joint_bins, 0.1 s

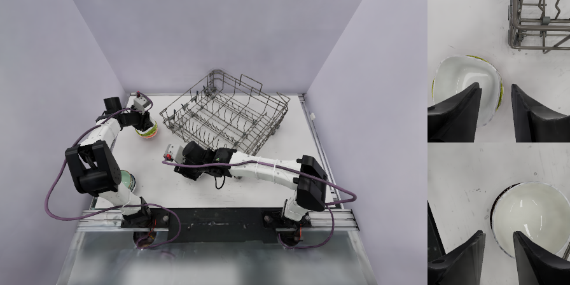R joints 67 99 78 -24 -2 -7, 173 119 156, 24 66 -71, 96 -27 7, 31. L joints 16 98 70 -22 40 39, 431 330 142, 65 -48 -59, -62 -79 -3, 33. Camera -111 10 853, 51 0 -86, 0 -100 0

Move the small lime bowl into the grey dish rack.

128 128 128 128 128 128 90 128 128 128 128 128 128 96
